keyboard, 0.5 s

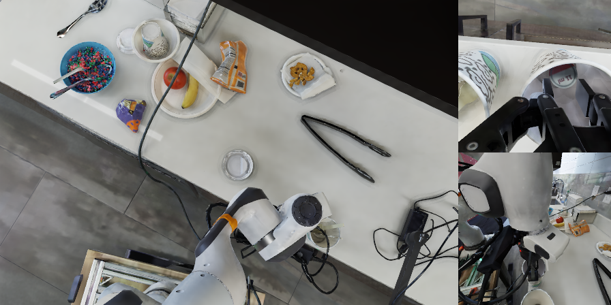R 175 1306 64, 1 100 -1, -91 1 40, 31. Camera 1392, 1 98 20, 100 -1 0

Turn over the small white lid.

> r4
